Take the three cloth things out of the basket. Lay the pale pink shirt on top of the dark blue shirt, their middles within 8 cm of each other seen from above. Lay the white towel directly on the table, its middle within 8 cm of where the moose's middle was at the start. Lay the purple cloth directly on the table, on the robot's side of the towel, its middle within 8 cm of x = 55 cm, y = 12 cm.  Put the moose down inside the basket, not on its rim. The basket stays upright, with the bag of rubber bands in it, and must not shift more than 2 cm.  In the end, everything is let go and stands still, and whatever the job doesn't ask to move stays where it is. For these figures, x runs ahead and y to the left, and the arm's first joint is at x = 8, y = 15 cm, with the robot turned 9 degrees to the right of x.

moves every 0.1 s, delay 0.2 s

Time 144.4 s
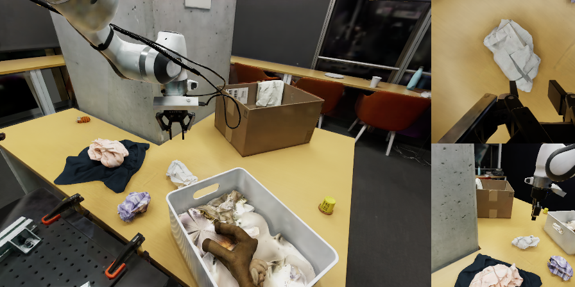C532 R471605417500600500401500487041e425488319

R499497499
hold
R499502501
R500502501
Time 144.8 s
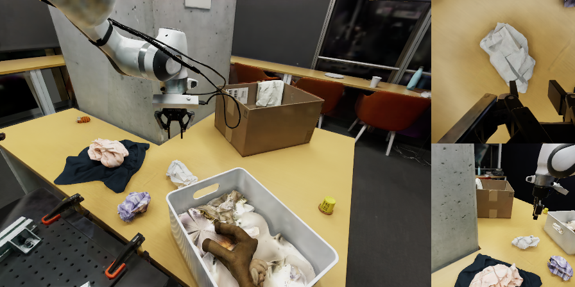C532 R470603416499600500401499487041e425486318

R501502501
R501501502
R501501502
R501501502
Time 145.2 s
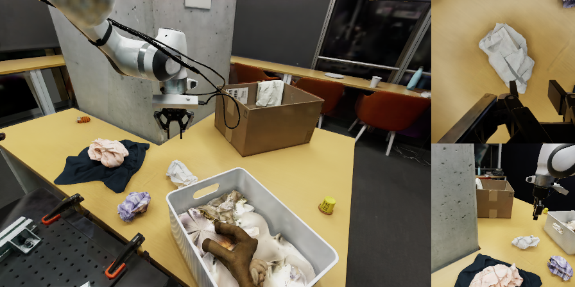C532 R470603416499600499401499486041e425486318

R501501502
R501501502
R501501502
R501501502
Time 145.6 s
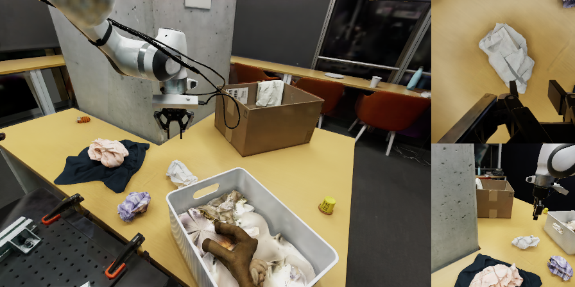C532 R470603416499600499401499486041e425486318

R501501502
R501501502
R501501502
R501501502
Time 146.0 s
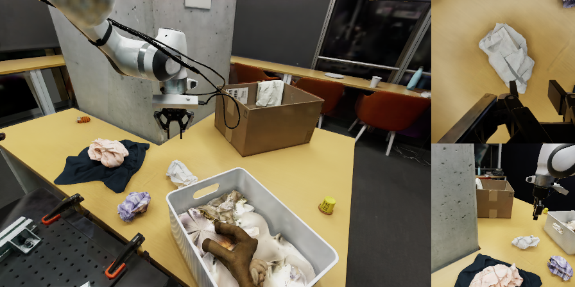C532 R470603416499600499401499486041e425486318

R501501502
R501501502
R501501502
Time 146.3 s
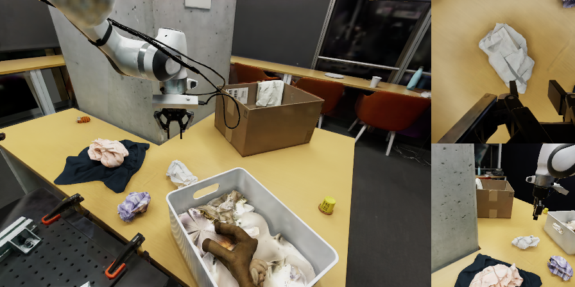C532 R470603416499600499401499486041e425486318

R501501502
done
